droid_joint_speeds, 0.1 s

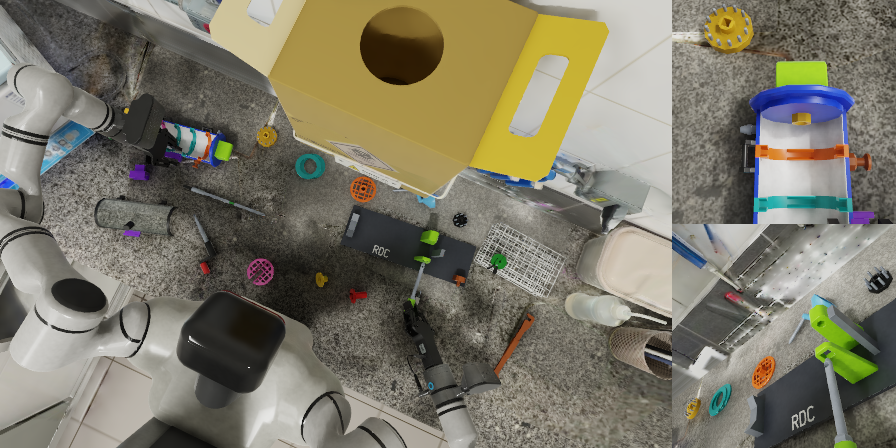R joints -48 72 -98 -104 -40 -51 124, 198 -275 69, 66 56 -50, 6 -70 -71, 16. L joints -19 -68 84 74 102 101 -98, 298 383 46, 4 -26 -96, -99 -15 0, 31. Camera 216 -84 933, 10 4 -99, 41 -91 0

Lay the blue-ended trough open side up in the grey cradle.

[0.01, -0.01, -0.02, -0.01, -0.02, 0.00, 0.01, 1.00, 0.00, 0.00, 0.00, 0.00, 0.00, 0.00, 0.00, 0.57]
